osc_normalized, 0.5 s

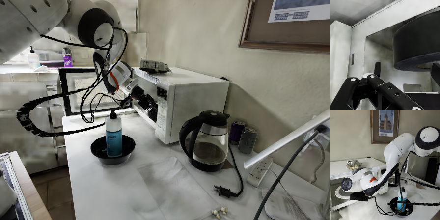R 714 113 116, 43 -69 -58, 85 53 -1, 77. Camera 70 -513 465, 70 61 -36, 67 -74 7

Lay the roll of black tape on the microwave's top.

[0.041, -0.069, -0.061, 0.002, -0.005, -0.004, -0.75]
